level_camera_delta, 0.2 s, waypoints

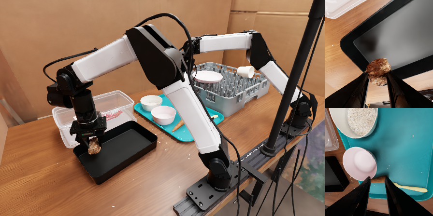R 69 367 724, -20 98 -1, 86 18 48, 28. L -230 393 431, 1 100 -1, 97 0 24, 34. Camera 475, 0 50 87, 100 1 0

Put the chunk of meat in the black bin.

R499503500500499500501 L500500499500499500466
